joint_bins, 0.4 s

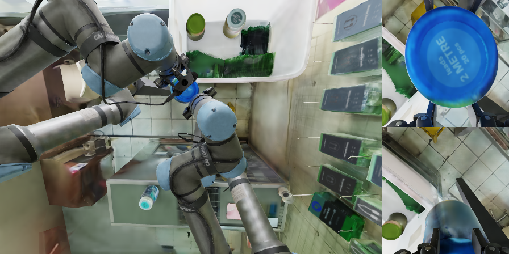R joints -22 -61 -125 -74 96 -199, 221 -43 652, -5 18 -98, -100 5 6, 41. L joints -105 -63 -120 -91 85 77, 226 77 654, -10 -9 -99, -99 5 10, 40. Camera 242 -41 1257, -18 -10 -98, 70 -71 -6

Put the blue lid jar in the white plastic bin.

123 119 129 137 127 133 116 136 119 129 133 129 146 116
